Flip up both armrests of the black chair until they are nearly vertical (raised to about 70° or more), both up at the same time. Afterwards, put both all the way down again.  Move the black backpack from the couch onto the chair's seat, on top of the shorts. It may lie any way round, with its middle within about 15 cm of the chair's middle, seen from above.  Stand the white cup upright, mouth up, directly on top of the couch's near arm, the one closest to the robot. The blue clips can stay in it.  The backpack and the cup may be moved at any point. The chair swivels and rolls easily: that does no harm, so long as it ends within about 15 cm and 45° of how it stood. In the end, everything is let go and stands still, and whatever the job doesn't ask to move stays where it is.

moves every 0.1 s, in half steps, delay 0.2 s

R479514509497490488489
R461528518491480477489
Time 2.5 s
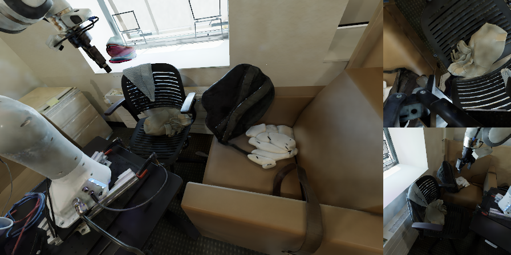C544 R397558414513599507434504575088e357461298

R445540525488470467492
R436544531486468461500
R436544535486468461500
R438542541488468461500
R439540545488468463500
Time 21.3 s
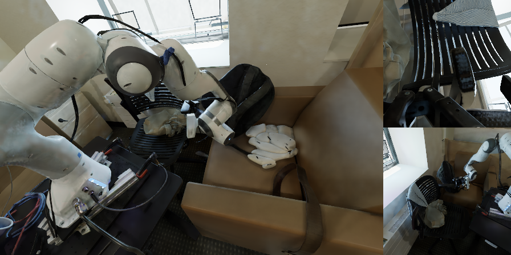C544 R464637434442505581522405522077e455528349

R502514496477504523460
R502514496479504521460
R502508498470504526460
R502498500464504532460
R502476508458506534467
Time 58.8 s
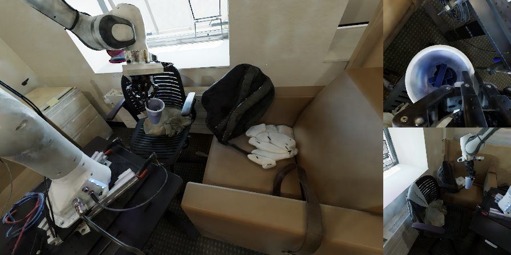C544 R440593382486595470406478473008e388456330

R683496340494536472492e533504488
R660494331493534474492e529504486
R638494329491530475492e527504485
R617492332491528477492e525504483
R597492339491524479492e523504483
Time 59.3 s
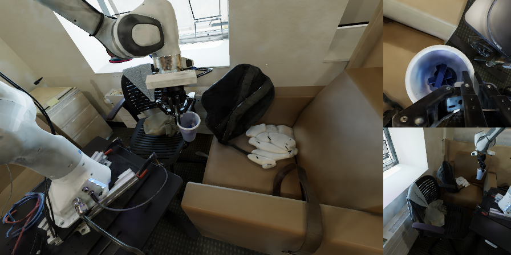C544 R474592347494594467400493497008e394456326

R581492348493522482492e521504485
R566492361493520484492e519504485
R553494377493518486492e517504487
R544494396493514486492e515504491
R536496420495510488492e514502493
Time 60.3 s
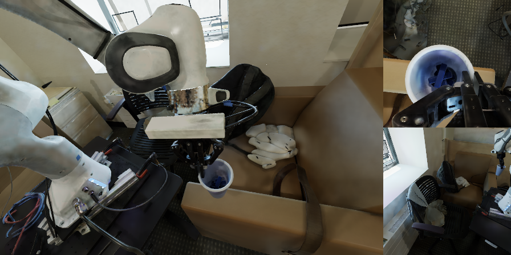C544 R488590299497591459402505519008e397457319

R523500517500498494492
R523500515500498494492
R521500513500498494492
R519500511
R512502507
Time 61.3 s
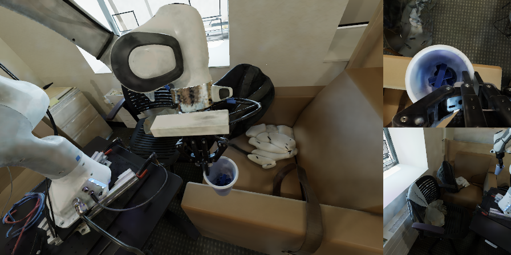C544 R491590301500591459402508518008e399457320

hold
R498528502
R498558502
R498576502
R494594502
R494602502
R496594502
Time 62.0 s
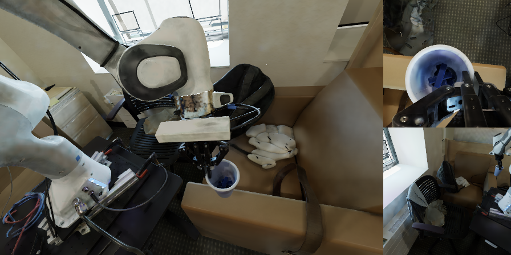C544 R492598302500591459402508517008e405459320

R498592500
R500590496
R504578494
R506568492
R506556492
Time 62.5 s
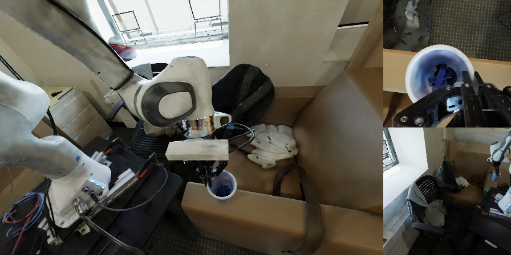C544 R490615303500592460402507517008e417464321

R508548492
R506530492
R506516492
R504512494
R504512494
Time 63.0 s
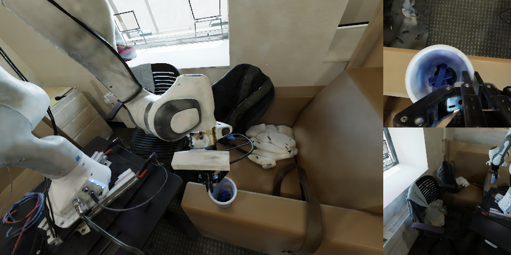C544 R491622303500592460402507518008e424468322

R504512494500500500527
R504512494500500500527
R504512494500500500526
R502506494498500500516
R500498500498500500506
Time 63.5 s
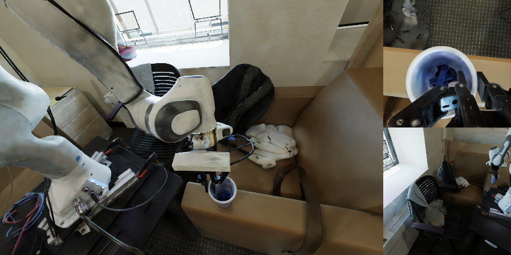C544 R491624302500592460402507518029e425469322

R500490504
R498488504
R496490500
R494490498
R494490498
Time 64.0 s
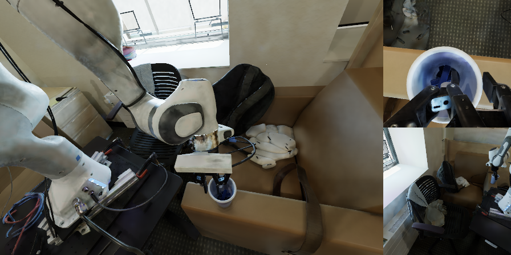C544 R492625302500592460402508517036e427470323

R494490498
R492492498
R492494498
R490496499
R492474500
R494450502
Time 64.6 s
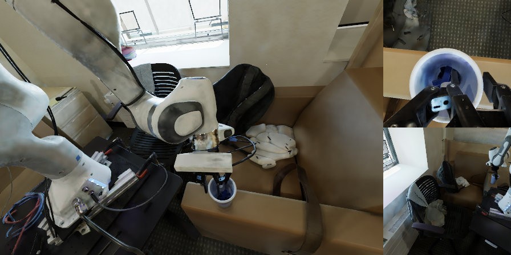C544 R492623302500591459402508518036e425469323

R498426506502500500535
R501410514502498502535
R508400533504498502532
R517394547504498502522
R527394564504498502512
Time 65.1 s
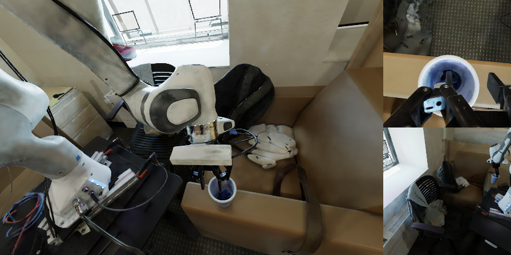C544 R493612302500591458402509519058e417464322

R536394574
R531428558
R524462539504498504500
R513492519504498504500
R510506509504498504500
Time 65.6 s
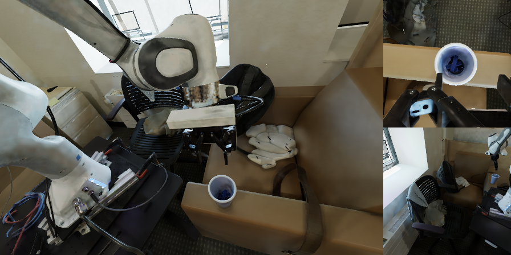C544 R497594311501591458402510518071e406460323

R510508509504498504500
R510508509504498504500
R510508507
R512508505
R510508503
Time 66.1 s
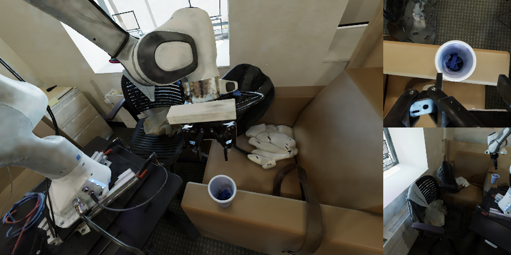C544 R497594312501591459402509518071e406459323

R506506502
R504504500
hold
hold
hold
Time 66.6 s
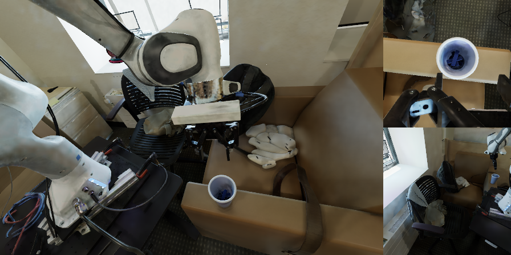C544 R498595313500591459402508518071e408460323

R498496500
R498498500
R498498500
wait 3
R498498502502500500500e498498500
R500502506504502502500e502500500
R501506512506506502500e508504502
R505514520510508505500e518508503
R510522529514512507500e530512506
R516532539518514509500e544518508
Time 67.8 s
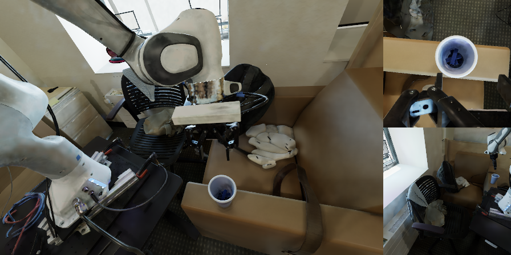C544 R498595314498592462402506520071e409461323

R521542547521518511500e557526511
R525550557523520513500e567532514
R530556566527522516500e575538516
R534560576531524516500e579544518
R539564586533524514500e583550519
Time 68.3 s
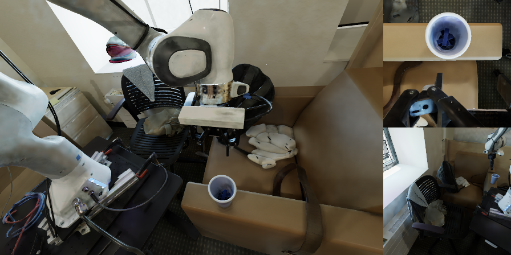C544 R499600323489597477405496532071e415463325

R545566597535526514500e585554521
R548568605539526514500e587560523
R552568613541528514500e587566523
R558568617543528512500e587572523
R563568622545528511500e587578523
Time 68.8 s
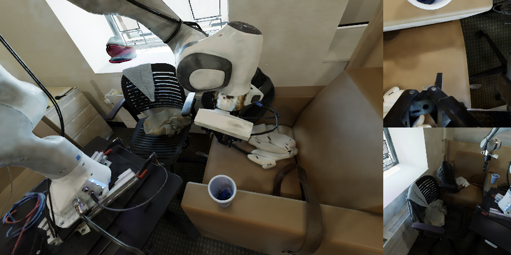C544 R505610342479598506413478545071e427471327

R567566624545530511500e583582525
R573564624548530509500e581586525
R577562624548530507500e577590524
R581560621548530505500e573594524
R586558617546532503500e569596524
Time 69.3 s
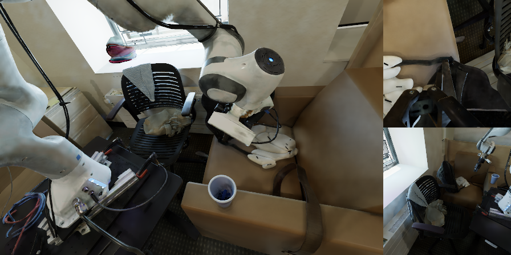C544 R515618367479588542425457551071e439482331

R588554609544532500500e563596522
R589552601542532498500e557596521
R587548593540530496500e551596521
R586546583538530496500e547596521
R582546571536530496500e541594518
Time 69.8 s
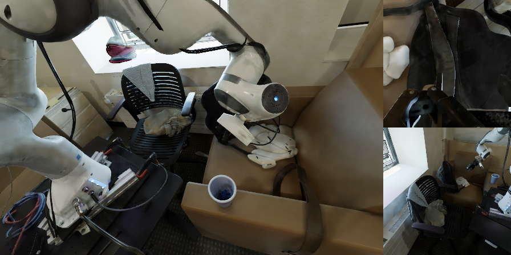C544 R530622389492569572436441549071e448496333

R579544560532528496500e537590518
R573544550528526496500e531586516
R566544542524524495500e527580516
R558542533522522495500e523574515
R549542527518520497500e517566513
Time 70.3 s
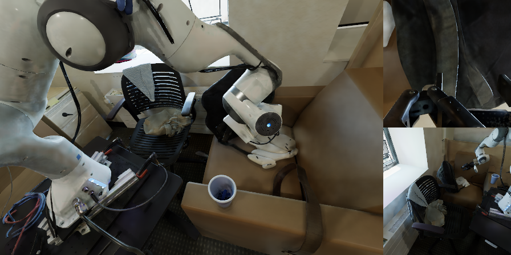C544 R544624402509549586443432545071e454508335

R539540520512516499500e515558513
R527540514508512498500e511548511
R516536507502508500500e507538510
R506536502e505528510
R500534500
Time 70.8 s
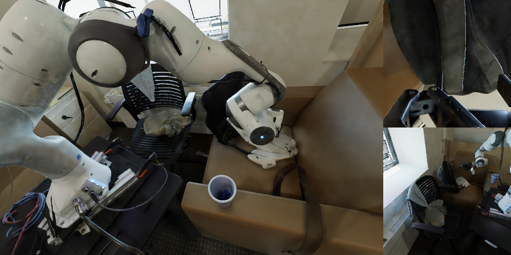C544 R552626406521538590446428543071e456515336

R496534498
R494534498
R492536498
R492534496
R496526496
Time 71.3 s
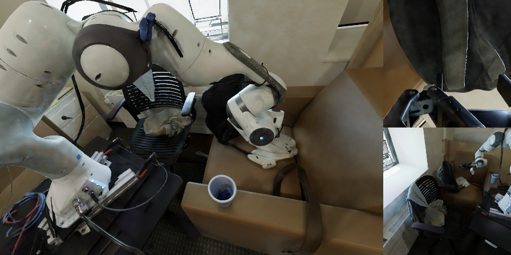C544 R552627407521538590446427543071e457517337

R500516496
R502504496
R504498498
R502496498
R500496498
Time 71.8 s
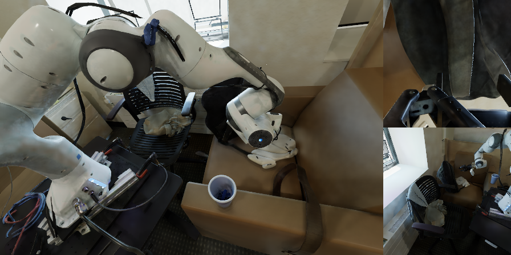C544 R552630407521540589446428545071e457519337

R498498498
R496498498
R496498500
R496498500
R496498500
R496498500
R496498500
R503510526502500500504
R511522553
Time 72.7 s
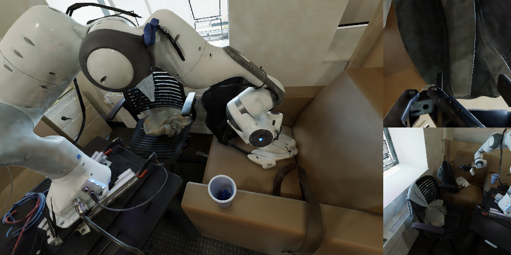C544 R552630406521540589447428545071e457519338

R518532577
R520534573
R528542578
R532542574
R536540566
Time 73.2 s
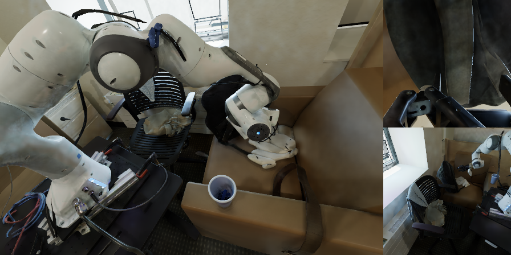C544 R552633417520541589447428545075e457524342

R535536560
R533532552
R530528544
R526522530
R525520525
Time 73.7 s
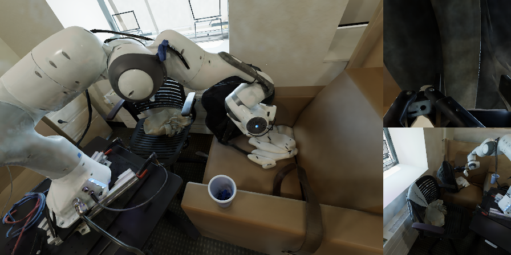C544 R555638427520541589447428545075e456533347

R523516521
R521516519
R519516521
R517516521
R515518521
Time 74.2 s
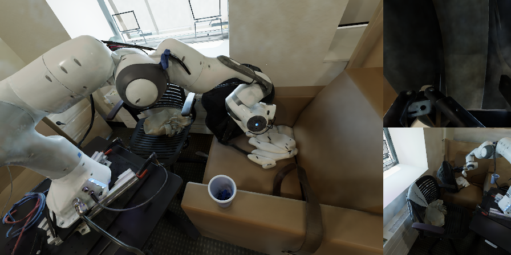C544 R557640431520540589447428545075e455539349

R513516517
R513514511
R512512505
R510510503500500500460
R510510503500500500460
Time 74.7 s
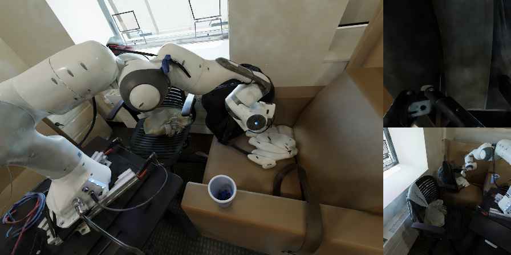C544 R557641434521540589447428545075e455542350

R508508504500500500460
R501504510502498498460
R499506514500498498460
R499506514500498498460
R499506514500498498460
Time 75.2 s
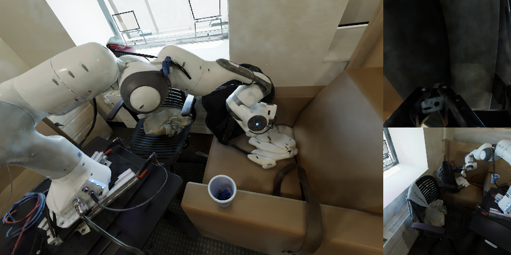C544 R559641432521541589448428546052e455543349

R499506514
R499506512
R499506512
R499506512
R499506512
R499506512
R499506512
R499506512
R499506512
R499506512
R499506512
R499506512
R499506512
R499506512
R499506512
R499506512
R499506512
R499506512
R499506512
R499506512
R499506512
R481490519
R465476526
R446456531
R428436536
R422402534
R418372530
R427340516506498504490
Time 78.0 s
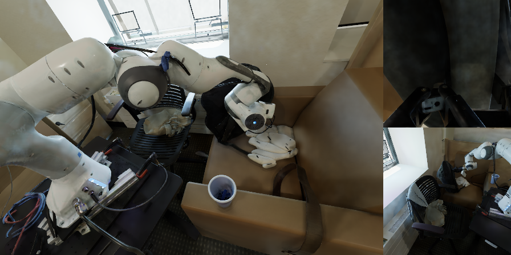C544 R555640433523542588446430547051e455536350

R445352509510500505490
R452338497510500503490
R453332485510500503490
R459364484510502503490
R455354475508502502490
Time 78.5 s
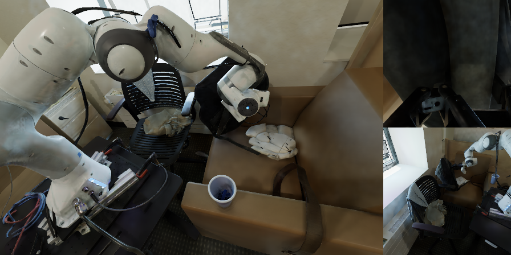C544 R549623435521543588446430547051e452518350

R448342469508502504490
R453368473508502504490
R446350471510502505490
R438334469510502507490
R441362473508500506490
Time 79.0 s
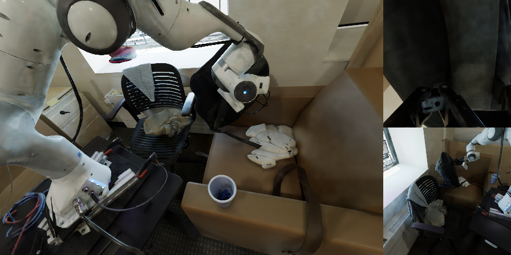C544 R546605433522543588445431547051e447501347

R436346470508500506490
R428334466508500506490
R436364470506498506490
R430350466506498506490
R424340464506498506490
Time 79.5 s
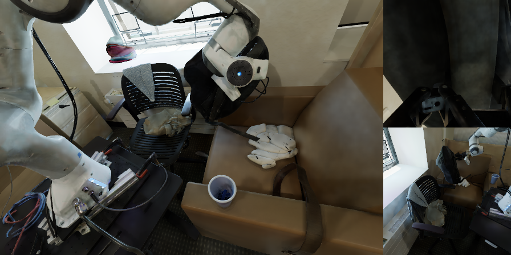C544 R541585430523542588446431547051e439486344

R434370468506498506490
R430354466506498506490
R439388473506498506490
R449416477506498506490
R457444482506500504490
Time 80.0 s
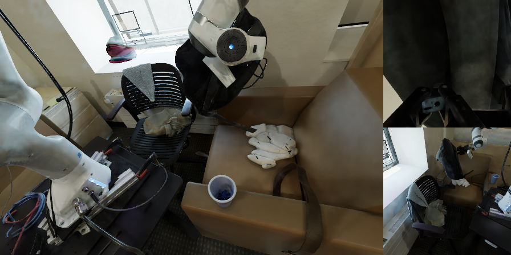C544 R535566426522542588446430547051e429475340

R465462486506498504490
R471466488506498504490
R476464491508498504490
R478460493508498502490
R482464495506500502490
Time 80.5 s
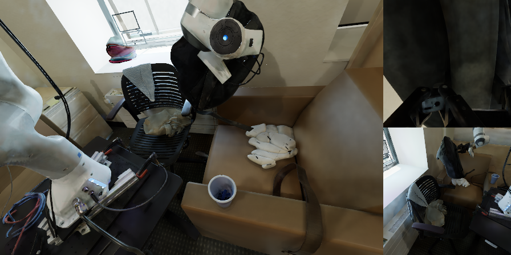C544 R532563425522542588447430547051e424471338

R488476497
R494488500
hold
R504508502
R506510502
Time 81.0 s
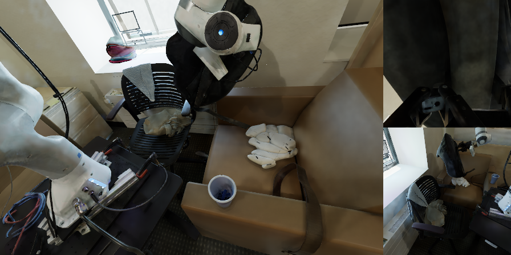C544 R529558424521540589447428545051e421468336

R508508502
R510506503
R510504503
R510504503
R510504503
R510502505
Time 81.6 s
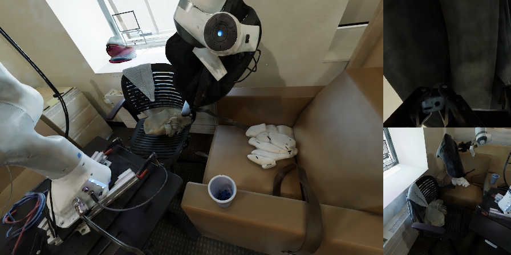C544 R529559423521540589448428545051e421469336

R510500505
R508498502
R506498502
hold
hold
